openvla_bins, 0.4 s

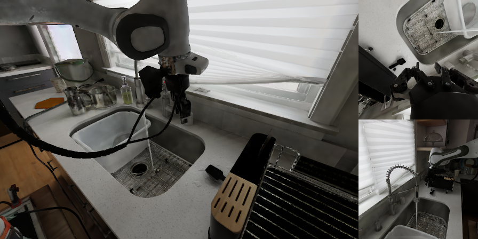R 7 -12 543, 10 77 63, -32 -57 76, 52. Camera 479, -2 -85 -52

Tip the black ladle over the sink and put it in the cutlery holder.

128 132 118 120 134 130 159
